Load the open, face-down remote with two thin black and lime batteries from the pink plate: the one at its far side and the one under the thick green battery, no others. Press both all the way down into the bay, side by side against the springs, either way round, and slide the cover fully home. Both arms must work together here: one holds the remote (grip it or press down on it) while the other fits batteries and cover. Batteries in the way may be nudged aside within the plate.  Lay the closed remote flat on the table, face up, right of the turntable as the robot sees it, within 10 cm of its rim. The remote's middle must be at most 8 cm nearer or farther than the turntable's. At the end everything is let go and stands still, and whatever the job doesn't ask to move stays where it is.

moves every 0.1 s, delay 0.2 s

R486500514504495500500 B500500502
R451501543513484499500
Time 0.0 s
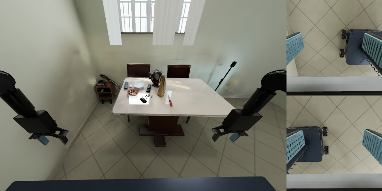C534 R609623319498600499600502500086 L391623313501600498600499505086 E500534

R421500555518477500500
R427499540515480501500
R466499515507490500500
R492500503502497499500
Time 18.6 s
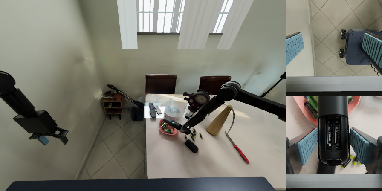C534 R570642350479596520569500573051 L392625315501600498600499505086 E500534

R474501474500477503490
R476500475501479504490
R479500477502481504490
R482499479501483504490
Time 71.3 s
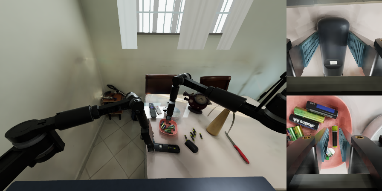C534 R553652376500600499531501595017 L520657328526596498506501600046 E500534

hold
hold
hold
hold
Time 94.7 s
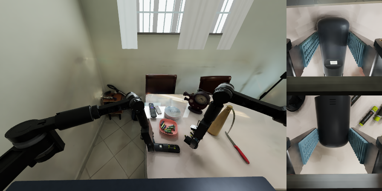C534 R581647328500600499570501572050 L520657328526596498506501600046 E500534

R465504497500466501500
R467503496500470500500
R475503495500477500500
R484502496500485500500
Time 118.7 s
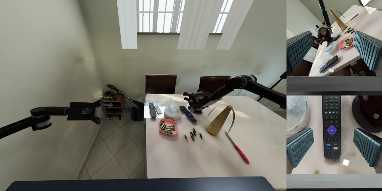C534 R608636391488591541596501526064 L461597347598513513501567426065 E500534

hold
hold
hold
hold
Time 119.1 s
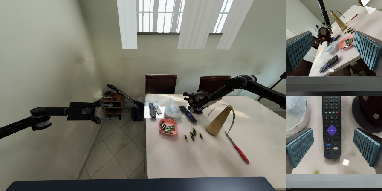C534 R608636391488591541596501526064 L461597347598513513501567426065 E500534

hold
hold
hold
hold
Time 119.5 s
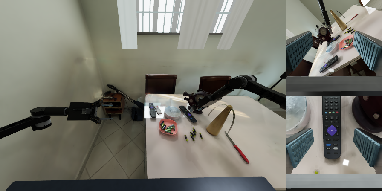C534 R608636391488591541596501526064 L461597347598513513501567426065 E500534

hold
hold
hold
hold
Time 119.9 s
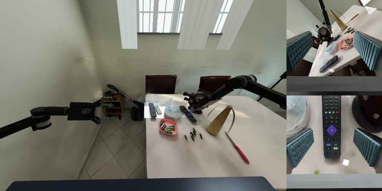C534 R608636391488591541596501526064 L461597347598513513501567426065 E500534

done
